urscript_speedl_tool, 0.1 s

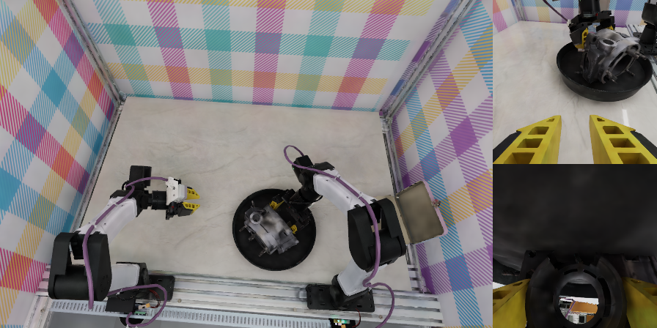R 131 933 308, -45 86 -26, 62 9 -78, 74. L -145 868 341, 93 35 11, 12 -1 -99, 23. Camera 1000, 1 88 48, 100 -1 0

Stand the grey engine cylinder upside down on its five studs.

speedl(in_tool([0.013, 0.002, -0.004, -0.01, 0.03, 0.06]), a=5) # right
rq_move(104) # right
speedl(in_tool([0.000, 0.000, 0.000, 0.00, 0.00, 0.00]), a=5) # left
rq_move(189) # left
